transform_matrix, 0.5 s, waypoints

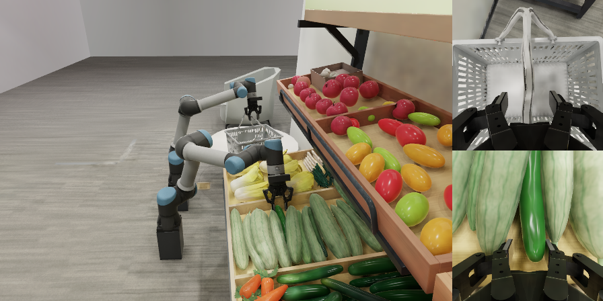R 580 -677 286, 9 -37 -92, -99 1 -10, 40. L 594 385 320, 10 -29 -95, -94 -34 0, 56. Camera 304 -1731 1091, 3 90 -44, 100 -4 0
right matrix: -0.045 -0.995 0.094 0.580 -0.928 0.007 -0.374 -0.677 0.371 -0.104 -0.923 0.286; gripper: 0.040
left matrix: 0.326 -0.940 0.104 0.594 -0.895 -0.342 -0.288 0.385 0.306 0.001 -0.952 0.320; gripper: 0.056

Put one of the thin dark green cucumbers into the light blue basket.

right matrix: -0.046 -0.995 0.093 0.580 -0.928 0.008 -0.373 -0.689 0.370 -0.103 -0.923 0.276; gripper: 0.041
left matrix: 0.326 -0.940 0.103 0.594 -0.895 -0.342 -0.287 0.385 0.305 0.001 -0.952 0.320
